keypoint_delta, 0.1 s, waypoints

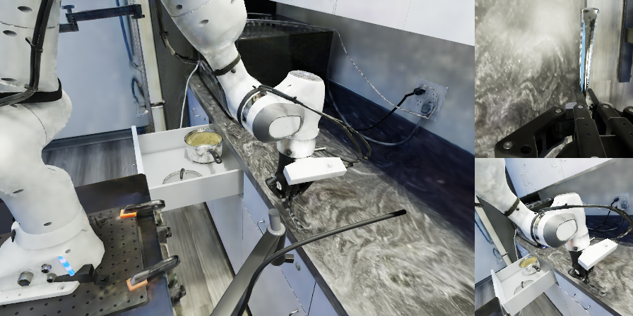R 132 533 607, -2 100 1, -96 -1 -27, 8. Camera 582, 0 54 84, 100 0 0

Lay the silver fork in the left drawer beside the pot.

R458500552497500494511500498
